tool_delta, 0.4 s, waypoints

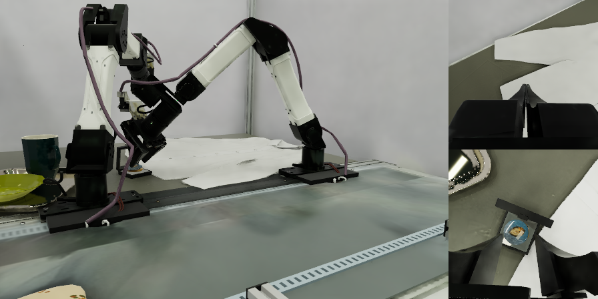R -240 226 1013, -68 67 31, 40 -2 92, 54. L -277 75 1326, -2 43 90, 100 0 2, 0. Camera 273, 0 19 98, 100 -1 0

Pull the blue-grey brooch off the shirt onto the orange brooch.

R516508431499502501499 L499500499500500500500
